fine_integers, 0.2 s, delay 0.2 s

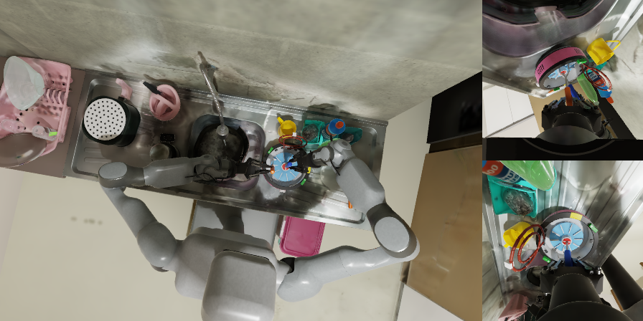R 396 -182 143, -14 42 -90, -95 -30 1, 20. L 363 -106 159, 18 -92 -36, 90 0 45, 19. Camera 263 3 1490, 8 2 -100, 20 -98 0
39643,-18167,14293,-22781,16809,5405,2008,36326,-10621,15900,15945,11760,-5785,1927

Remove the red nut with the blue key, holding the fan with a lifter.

39658,-18106,14637,-22537,17130,5395,0,33825,-11319,16583,15004,12782,-4896,0
